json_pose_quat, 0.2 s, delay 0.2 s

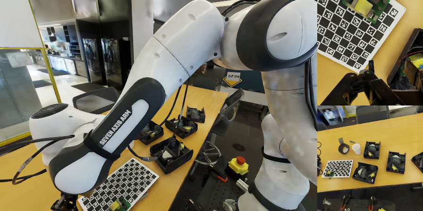R 467 436 123, 2 1 -100, -56 83 0, 49. Camera 117 462 603, 59 -68 -42, -74 -67 4
{"arm": {"position": [0.467, 0.436, 0.123], "rotation": [0.010, -0.290, 0.957, 0.003], "gripper": 0.049}}

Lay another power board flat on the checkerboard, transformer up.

{"arm": {"position": [0.443, 0.457, 0.132], "rotation": [0.154, -0.394, 0.903, 0.067], "gripper": 0.048}}
